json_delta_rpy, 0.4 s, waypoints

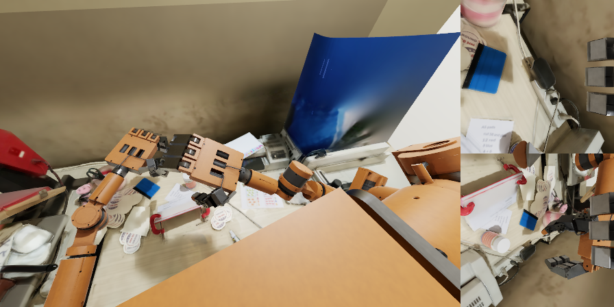R 373 -13 328, 25 25 -94, -96 -4 -27, 88, tips -131 -41 141, -191 -138 125, -170 -170 123, -143 -195 110. L 602 94 223, 5 11 -99, 99 16 7, 88, tips -133 49 137, -180 148 125, -155 177 124, -127 200 113. Base. Head -25 48. Camera 83 -25 783, 59 -27 -76, -42 -91 0

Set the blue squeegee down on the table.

{"right": {"position": {"x": -0.1, "y": -0.1, "z": 0.0}, "grip": 0.76, "middle": {"middle_x": 0.0, "middle_y": 0.0, "middle_z": -0.1}, "ring": {"ring_x": 0.0, "ring_y": 0.0, "ring_z": -0.1}}, "left": {"position": {"x": 26.0, "y": 31.0, "z": -38.1}, "rotation": {"roll": -3.7, "pitch": 2.4, "yaw": 16.5}, "thumb": {"thumb_x": 0.6, "thumb_y": 0.7, "thumb_z": -0.3}, "index": {"index_x": -0.4, "index_y": 0.3, "index_z": -0.2}, "middle": {"middle_x": -0.3, "middle_y": 0.2, "middle_z": -0.2}, "ring": {"ring_x": -0.7, "ring_y": 0.6, "ring_z": -0.4}}}
